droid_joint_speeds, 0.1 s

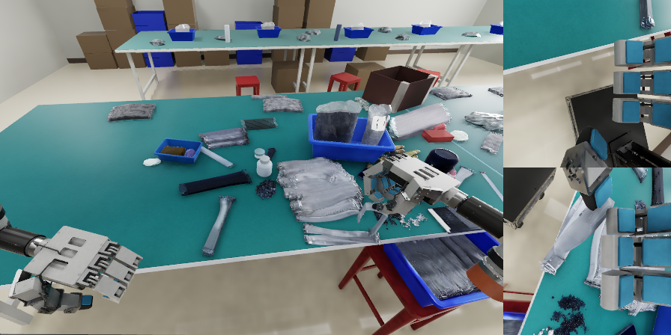R joints 124 -48 40 104 -19 -18 -102, 526 -341 176, -3 23 -97, -100 8 5, 0, tips -98 -73 130, -82 -86 115, -50 -87 90, -26 -103 87. L joints -139 -26 -24 97 20 71 105, 310 350 81, 4 -3 -100, 31 -95 4, 18, tips -99 69 133, -89 99 125, -63 115 123, -36 126 115. Torso joints 488. Base. Head 0 41. Camera 126 2 652, 75 0 -66, 0 -100 1

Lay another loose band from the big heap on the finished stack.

[0.00, 0.00, 0.00, 0.00, 0.00, 0.00, 0.00, 1.00, 0.000, 0.000, 0.000, 0.000, 0.000, 0.000, 0.000, 0.000, 0.000, 0.000, 0.000, 0.000, 0.00, 0.00, 0.00, 0.00, 0.00, 0.00, 0.00, 0.87, 0.000, 0.000, 0.000, 0.000, 0.000, 0.000, 0.000, 0.000, 0.000, 0.000, 0.000, 0.000, 0.000, 0.000, 0.000, 0.00, 0.00, 0.00]
